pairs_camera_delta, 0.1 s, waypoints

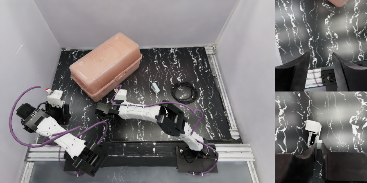R -98 117 973, 7 -17 98, 99 9 -6, 11. L -367 116 839, 12 -25 96, 99 15 -9, 50. Camera 953, 0 -50 -87

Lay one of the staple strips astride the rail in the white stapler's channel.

R: position x=-10 y=-11 z=+0 rotation rx=+4.1 ry=+5.8 rz=+6.2 grip=-11 | L: position x=+0 y=+1 z=+0 rotation rx=+0.1 ry=+0.2 rz=-0.1 grip=+1
